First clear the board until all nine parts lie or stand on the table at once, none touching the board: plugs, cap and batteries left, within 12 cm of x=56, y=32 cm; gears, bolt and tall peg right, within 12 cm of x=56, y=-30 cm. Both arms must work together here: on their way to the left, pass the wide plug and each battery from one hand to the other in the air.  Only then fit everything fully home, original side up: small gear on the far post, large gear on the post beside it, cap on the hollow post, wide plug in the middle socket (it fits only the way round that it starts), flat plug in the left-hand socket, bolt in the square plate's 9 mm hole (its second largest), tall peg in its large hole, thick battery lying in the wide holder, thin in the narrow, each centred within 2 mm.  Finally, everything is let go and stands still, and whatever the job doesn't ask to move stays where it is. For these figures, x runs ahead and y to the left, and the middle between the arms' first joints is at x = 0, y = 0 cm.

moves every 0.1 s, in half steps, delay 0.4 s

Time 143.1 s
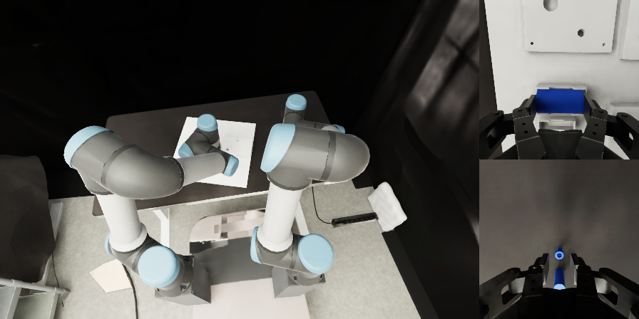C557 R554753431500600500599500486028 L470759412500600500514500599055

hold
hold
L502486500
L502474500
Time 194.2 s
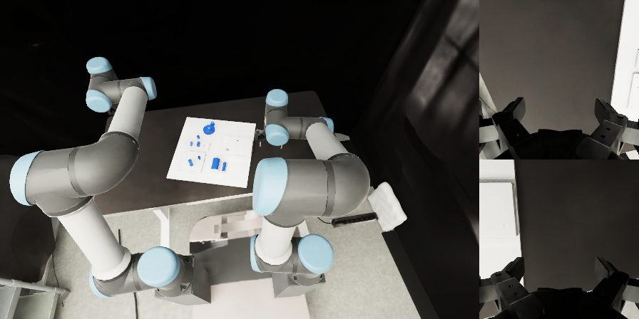C557 R533735419500600500599500486085 L378716440500600499599500487084

hold
hold
hold
hold
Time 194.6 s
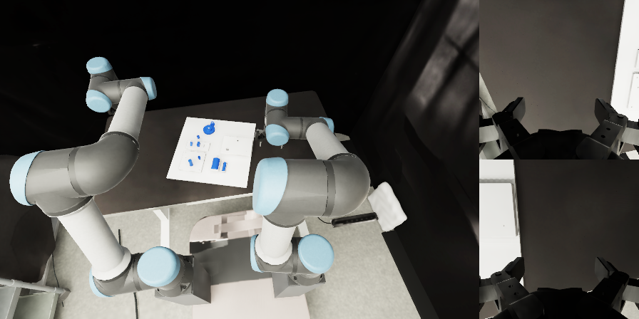C557 R534735419500600500599500486085 L378716440500600499599500487084

hold
hold
hold
hold
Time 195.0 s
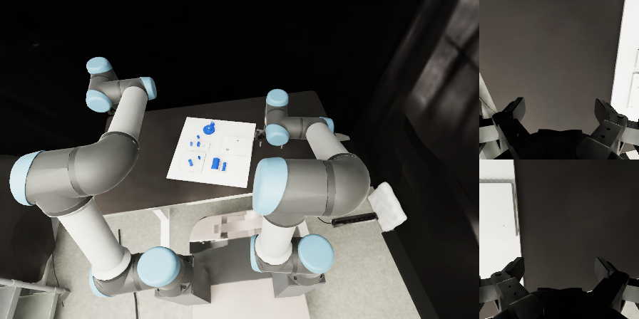C557 R534735419500600500599500486085 L378716440500600499599500487084

done
